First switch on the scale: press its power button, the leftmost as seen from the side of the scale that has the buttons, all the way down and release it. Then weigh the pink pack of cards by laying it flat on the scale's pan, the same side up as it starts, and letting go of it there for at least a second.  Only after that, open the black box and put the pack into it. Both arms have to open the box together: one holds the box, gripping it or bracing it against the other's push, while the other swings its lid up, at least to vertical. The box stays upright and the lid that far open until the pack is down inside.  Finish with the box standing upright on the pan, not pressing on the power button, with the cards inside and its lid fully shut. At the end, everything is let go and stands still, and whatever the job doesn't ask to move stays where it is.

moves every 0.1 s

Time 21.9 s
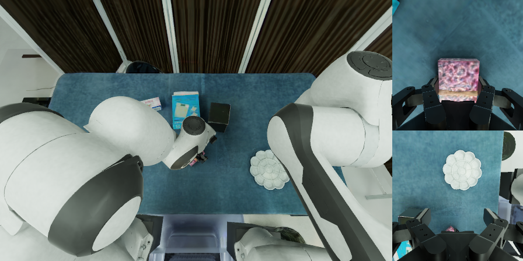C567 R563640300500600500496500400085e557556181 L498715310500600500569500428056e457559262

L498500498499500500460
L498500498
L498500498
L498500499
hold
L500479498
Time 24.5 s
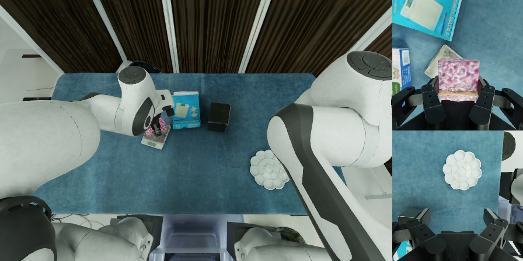C567 R563640300500600500496500400085e557556181 L457684331500600500534500406056e438549241

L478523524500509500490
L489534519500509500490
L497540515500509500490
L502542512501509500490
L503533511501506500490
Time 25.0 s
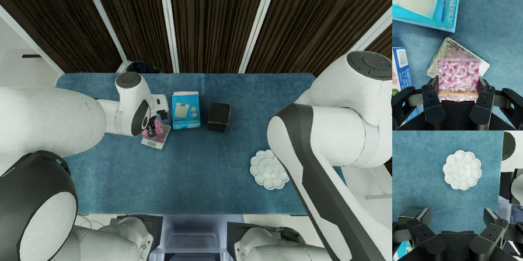C567 R563640300500600500496500400085e557556181 L452696334500600499524499403056e439552252

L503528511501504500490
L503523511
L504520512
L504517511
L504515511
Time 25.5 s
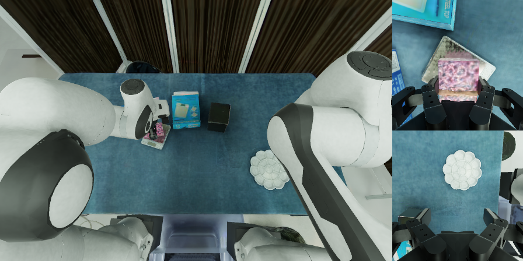C567 R563640300500600500496500400085e557556181 L452703334499600498523499403056e440555259

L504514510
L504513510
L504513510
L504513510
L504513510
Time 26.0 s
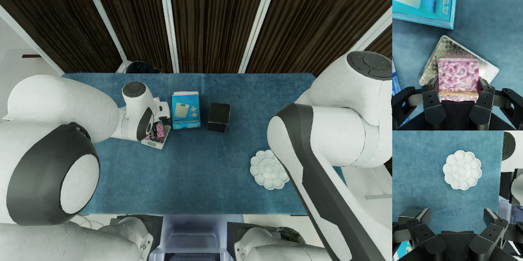C567 R563640300500600500496500400085e557556181 L452707334499600498522499403056e441556262

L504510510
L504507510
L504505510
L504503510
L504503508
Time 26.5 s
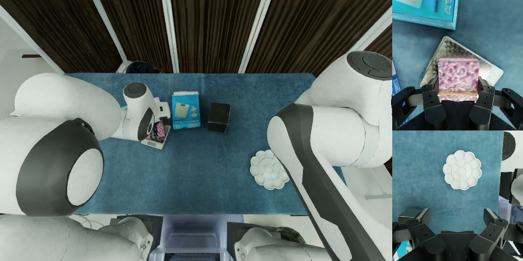C567 R563640300500600500496500400085e557556181 L452708335499600499522500402056e442557265

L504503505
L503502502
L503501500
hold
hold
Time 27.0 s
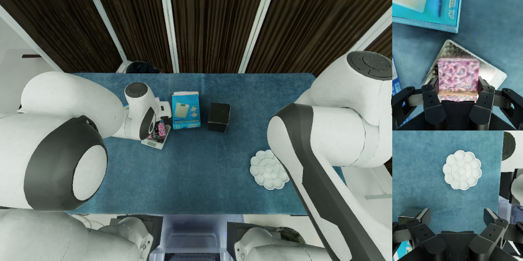C567 R563640300500600500496500400085e557556181 L453709336500600500521500402056e442558266

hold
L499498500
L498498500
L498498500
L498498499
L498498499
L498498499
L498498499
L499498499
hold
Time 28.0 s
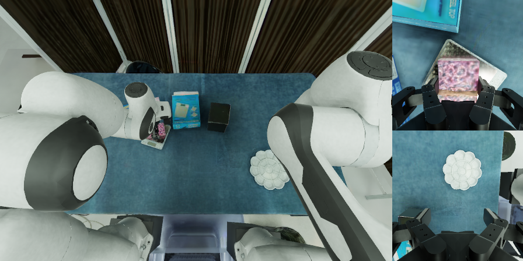C567 R563640300500600500496500400085e557556182 L453709337500600500522500402056e442558266

hold
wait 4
R499505514497505505486 L503500500
R497511528494511509486 L506501500
R497511529494511509486 L506502500
R497514541492513512485 L505502500500500500522
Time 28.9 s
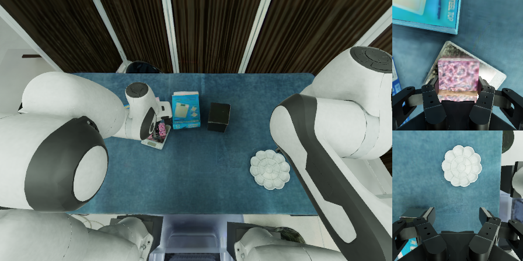C567 R562641303494600497489496401071e558553188 L454709336500600500521500402056e442558266

R497517548490515514486 L503502501500499500522
R498514542492513512486 L502502501500499500522
R499515546491515512484 L501502501500499500516
R497516548491516513486 L501501501
R497511540493514511486 L501501501
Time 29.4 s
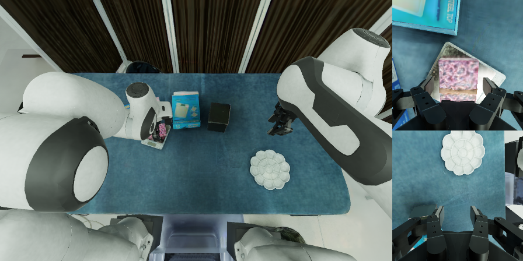C567 R561647316478597490475484404043e560548208 L454709336500600500521500402078e443558265

R497513543492514512485 L503487501
R496514545491516514486 L505473501
R496510536492513511486 L505472500
R496511536491513511485 L515467497499501499488
R494512536491513512486 L524465494499503498488
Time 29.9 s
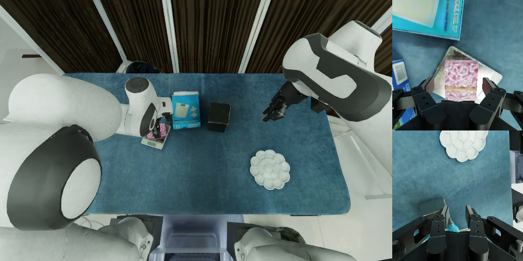C567 R559651328464592486463473411022e562548226 L456702338501600501520501402072e442556261

R493511534492513512486 L529468492499504498488
R493512535491513512484 L535468491499505497486
R492513535491513512485 L537469491498505497486
R491513535491513512486 L536469492498505497488
R489514536489512512500 L537469493498505497487
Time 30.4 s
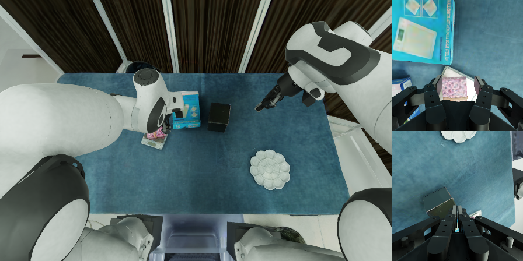C567 R555656338450585485455459421001e564552241 L470691336504600501514500401052e442552252

R487515535487512511500 L538470493499506497487
R487515535486510511500 L537472493499506497488
R486516535485510511499 L538474493498506497487
R484517536485510512499 L540476493498506497487
R485517534486509511499 L538479494498506498488
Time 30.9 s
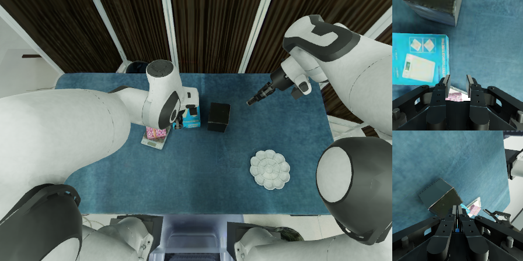C567 R550662347438576478452442435001e565558257 L485681335509600500507500400027e443551247

R483518534485509511499 L540483494499506498486
R480518533485510511499 L542487494499506497487
R479516532486509511499 L540490494499505497488
R479516532486509511499 L542495494498505498487
R478516531486509511499 L544500494498506498487
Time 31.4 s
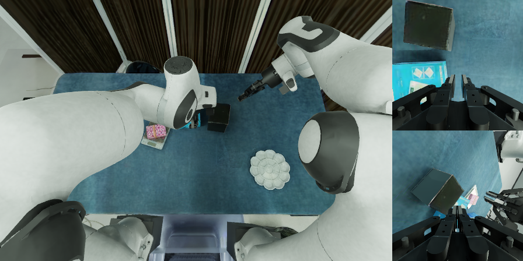C567 R542669356428564473453427451001e567568271 L500676333513599501499501400007e445551246

R479515531486509511499 L545504496498505498488
R479515531486509512499 L548509497498505498500
R479516531486510512499 L550512499498505498500
R479515531486509512499 L550514501498504497500
R479516531486509512499 L540521503498503498499
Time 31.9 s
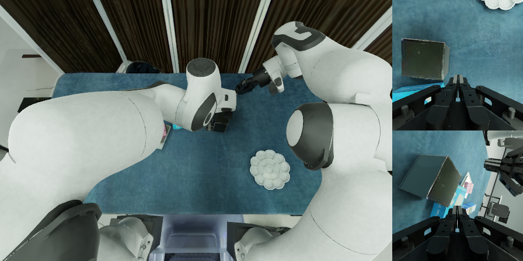C567 R534675364418551472457415470001e569580281 L517675330516599500491501400002e449552248

R480514530487509511499 L529525505
R483512528488508510499 L518528505
R486509524490507509499 L513526506498500499499
R491504519493505507499 L509520505
R494503513495503506499 L507514505
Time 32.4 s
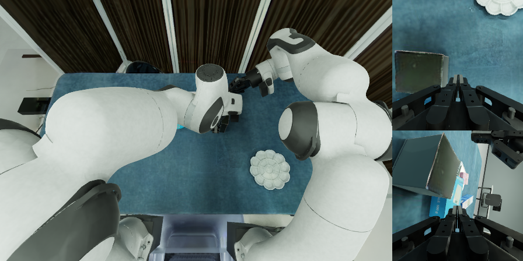C567 R528681370413541473462409484001e570590288 L522682330517599499490500401002e453554254

R496503508496503505499 L506509505
R496503505497503505499 L505507504
R496504503497503505499 L505507504
R496504503497503505499 L505507503
R495505502497503504499 L504507503
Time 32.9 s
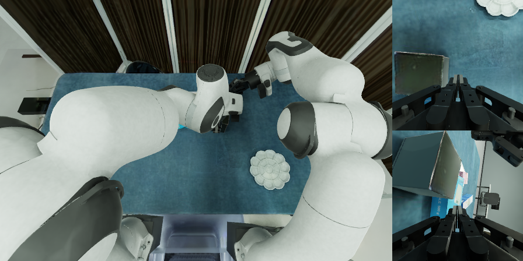C567 R527684369412539473464408486001e570592289 L523682331517599498490500401002e453555255

R495504502498503504499 L503506503
R496502502498503504499 L501504503
R497500503499503504499 L500502502
R498499503499503503499 L499499501
R498498504499502503499 L499498500
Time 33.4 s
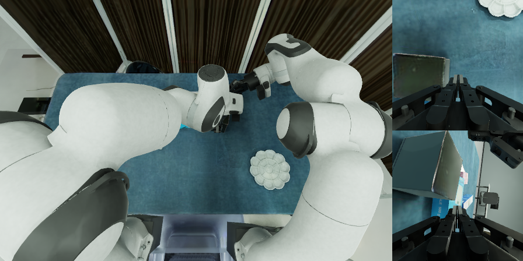C567 R527685369411538473465407487001e570593289 L524684332517598498490499400002e454556257

R498498504499502503499 L499498499
R498498504499502503499 L499498499
R499498503499502503499 L498498499
R499499502 L498498499
L498498499
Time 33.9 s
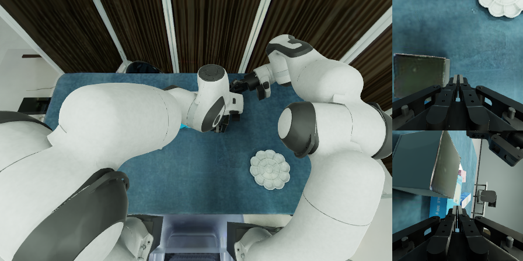C567 R527685370410535474467406489001e571594290 L524684332517598498490499400002e454556257

L498498499
L498498499
L498498499
L498498499
L498498499
L498498499
L498498499
L498498499
L498499498
L498500498
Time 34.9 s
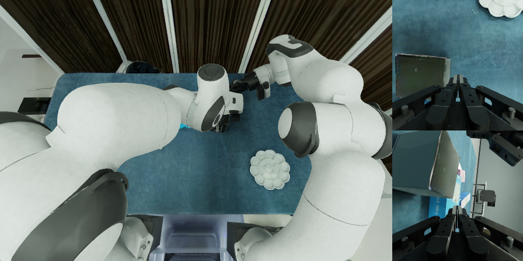C567 R526684370410534474467406489001e572594290 L524683332518598498490500401002e454556257

L498500498
L498501498
L499501498
hold
hold
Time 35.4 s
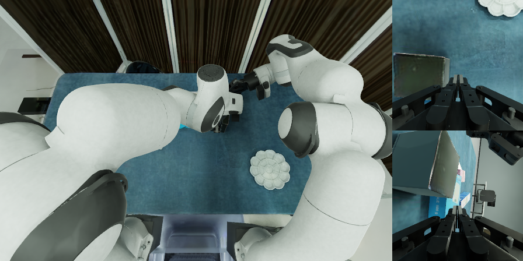C567 R526684370410534474467406489001e572594290 L523684331517598498490500401002e454556256

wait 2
R503510502 L503506503
R506518504500501499499 L506513506501501500499
R507527504 L506521508
R506533503 L507529509
R504527503 L507529510
R502517502 L507523509
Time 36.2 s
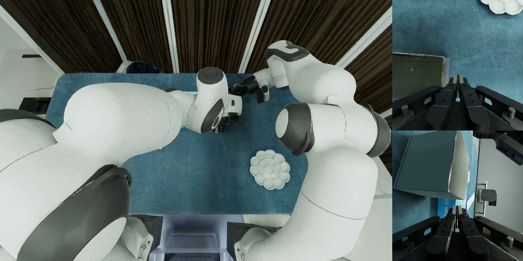C567 R527692370410534474467406492001e572598291 L523687332517598498490500401002e455557258

R502507503 L507515509
R502501501504500499499 L507509509
R502500498504500499499 L507507510
R501500495503500500499 L507507510
R501500491503500499499 L507507509
R500500489503500499499 L507507509
R500500487503500499499 L507507509
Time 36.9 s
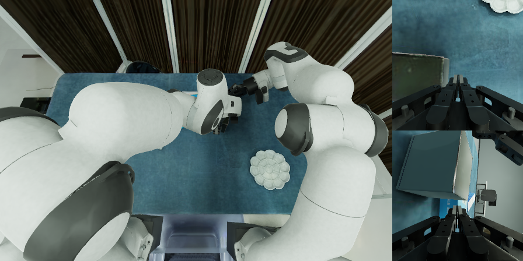C567 R527693369410534474467406492001e572599292 L523688332518598498490500401002e455557259

R500500485503500499499 L507508509
R500499484503501499499 L506508507
R500499485503501499499 L504507505
R500499486503501499499 L502505503
R500499487503501499499 L500502502
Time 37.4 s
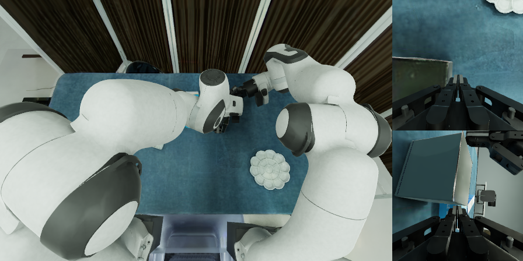C567 R527693367410533473468406492001e572597291 L525691334518598498488500401002e457559262

R500499487504501499499
R500499488504501499499 L498498501
R500499487503501499499 L498498501
R500499487 L498499501
R499500486 L498499501
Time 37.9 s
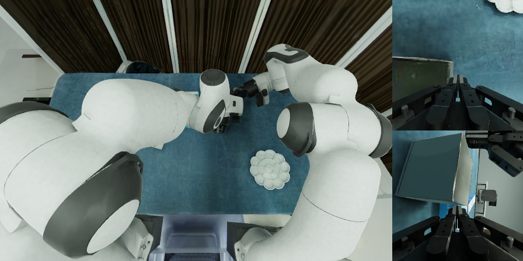C567 R527693366410534474467406491001e572596291 L525691334517598498488500401002e457559262

R499500486 L498499501
R499500486 L498499501
R499500486 L498499501
R499500486 L498499501
R499500486 L498499501
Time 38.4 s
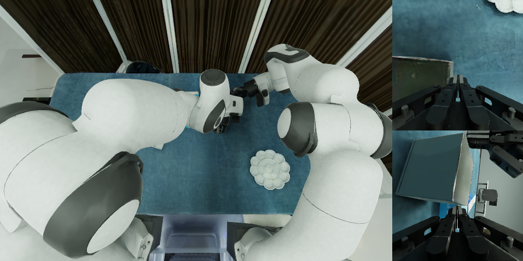C567 R528693366410536476466407489001e572595290 L525691334517598498488500401002e457559262

R498500486 L498499501
R497501487 L498499501
R497502487 L498499501
R496502487497499502499 L498499502
R496503488497498502499 L498499502
R496505489497498502499 L499494504
R497508491497498502499 L499489507
R497508491497498502499 L499484508
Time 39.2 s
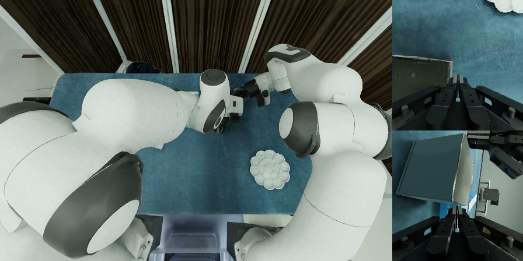C567 R528692366410537477465407488001e572593289 L525691334517598498488500401002e457559262

R497508491497498502499 L499480509
R497508491497498502499 L499475510
R497508491497498502499 L499472511
R497508491497498502499 L499468512
R497508490497498502499 L499467513
